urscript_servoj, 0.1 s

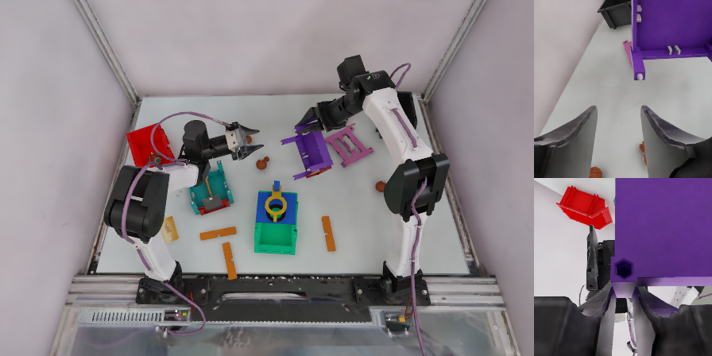R joints 16 117 119 -72 -35 85, 393 -60 257, 12 63 -77, -86 -32 -40, 14. L joints -14 103 51 47 56 29, 407 67 190, 33 -94 -4, -86 -29 -42, 39. Camera -174 13 968, 50 3 -87, 1 -100 -3
servoj([0.2861, 2.0389, 2.0788, -1.2541, -0.6179, 1.4909]) # right
rq_move(212) # right
servoj([-0.2436, 1.7921, 0.8819, 0.8120, 0.9832, 0.5084]) # left
rq_move(136) # left

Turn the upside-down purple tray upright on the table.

servoj([0.2880, 2.0545, 2.0820, -1.1570, -0.8173, 1.5335]) # right
rq_move(255) # right
servoj([-0.2550, 1.8094, 0.8913, 0.8976, 0.9921, 0.4867]) # left
rq_move(137) # left
